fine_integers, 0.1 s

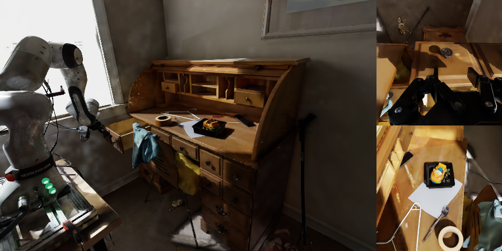R 473 462 301, 55 4 -83, 2 100 6, 56. Camera -43 -804 847, 69 62 -38, 65 -76 -6
47281,46183,30055,514,25593,691,5612

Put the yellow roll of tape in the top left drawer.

47279,45084,36665,-1365,26649,527,5572
